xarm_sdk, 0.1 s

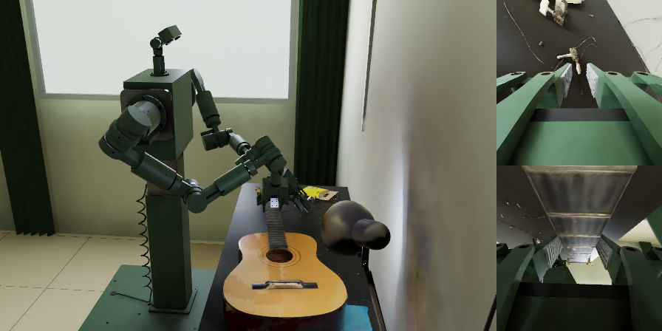R 431 -50 85, -9 64 -77, -99 -14 0, 51. L 560 97 28, 53 26 -81, 76 -57 31, 26. Camera 522 -1773 891, -10 93 -34, 99 11 0
right.set_servo_cartesian([430.7, -50.1, 85.5, 179.8, 40.1, -82.0])
right.set_gripper_position(513)
left.set_servo_cartesian([559.6, 96.9, 28.5, 158.9, -30.3, 64.0])
left.set_gripper_position(255)

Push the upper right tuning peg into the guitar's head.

right.set_servo_cartesian([430.5, -50.1, 85.4, 179.8, 40.1, -81.9])
right.set_gripper_position(442)
left.set_servo_cartesian([562.7, 98.9, 23.6, 159.0, -30.3, 63.8])
left.set_gripper_position(274)
